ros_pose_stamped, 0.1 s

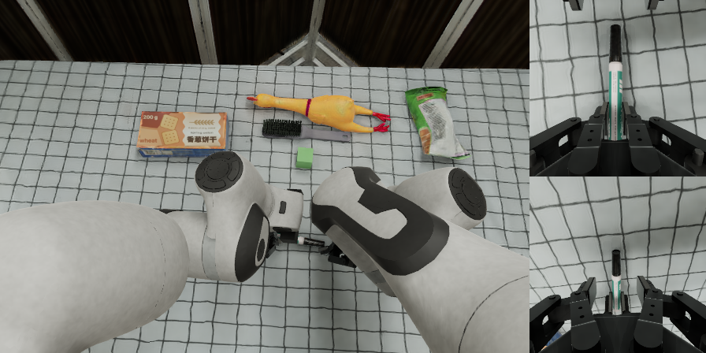R 429 -162 89, 4 38 -92, -100 10 0, 46. L 440 -62 32, -2 -27 -96, -99 11 -1, 15. Camera 241 -39 850, 37 1 -93, 5 -100 1
right_pose: {position: {x: 0.4295, y: -0.1621, z: 0.0887}, orientation: {x: -0.659, y: 0.727, z: 0.131, w: 0.144}}
right_gripper: {position: 0.0465}
left_pose: {position: {x: 0.4401, y: -0.0618, z: 0.0323}, orientation: {x: 0.661, y: -0.738, z: 0.095, w: 0.102}}
left_gripper: {position: 0.0145}

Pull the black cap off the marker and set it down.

right_pose: {position: {x: 0.4291, y: -0.1559, z: 0.0878}, orientation: {x: -0.653, y: 0.733, z: 0.127, w: 0.142}}
right_gripper: {position: 0.0470}
left_pose: {position: {x: 0.4388, y: -0.0599, z: 0.0565}, orientation: {x: 0.661, y: -0.738, z: 0.093, w: 0.101}}
left_gripper: {position: 0.0000}
